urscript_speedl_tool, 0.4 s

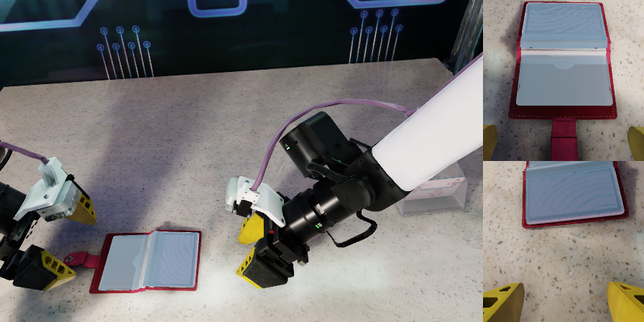R -11 473 338, -74 67 -4, 4 10 99, 60. L -248 455 349, 70 71 -1, 0 -1 -100, 95. Camera 495, -2 66 75, 100 4 0

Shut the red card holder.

speedl(in_tool([0.021, 0.002, -0.004, -0.01, 0.06, -0.04]), a=5) # right
rq_move(94) # right
speedl(in_tool([0.000, 0.000, 0.000, 0.00, 0.00, 0.00]), a=5) # left
rq_move(1) # left
